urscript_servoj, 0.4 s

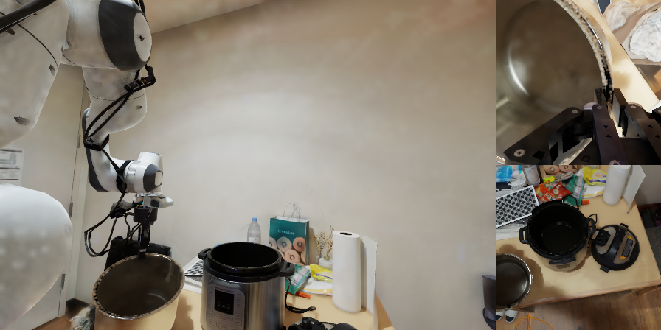R joints 22 13 8 -125 1 142 67, 496 295 218, 4 6 -100, 59 80 8, 12. Camera -31 -299 487, 92 38 8, 37 -93 4
servoj([0.3808, 0.2217, 0.1476, -2.1745, 0.0093, 2.4739, 1.1645])
rq_move(219)

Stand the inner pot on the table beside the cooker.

servoj([0.4483, 0.4341, 0.1269, -1.9384, -0.1014, 2.3153, 1.2582])
rq_move(255)
